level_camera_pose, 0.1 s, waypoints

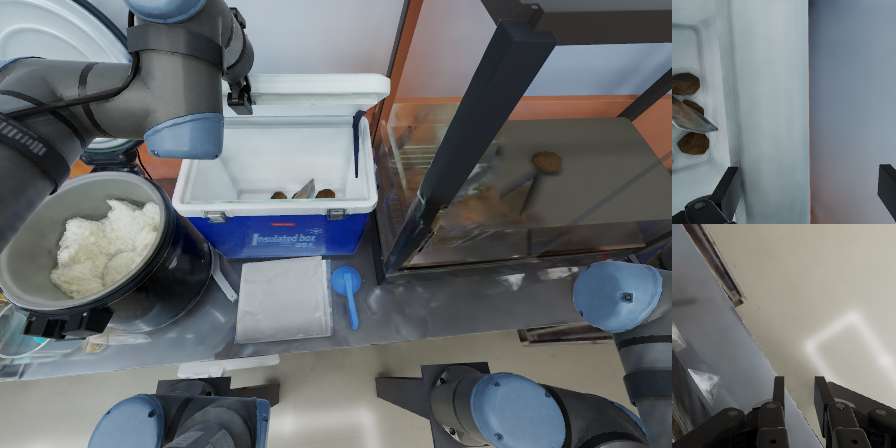R 565 558 98, 30 94 -16, -46 0 -89, 22. L -158 351 502, -3 76 64, -4 -64 76, 88. Camera 942, 2 88 47, 100 -3 0
R641639274530594484454500411022 L460588376497576564496436576088

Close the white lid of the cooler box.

R641640274531594484454500411022 L460589373497578563496437578087
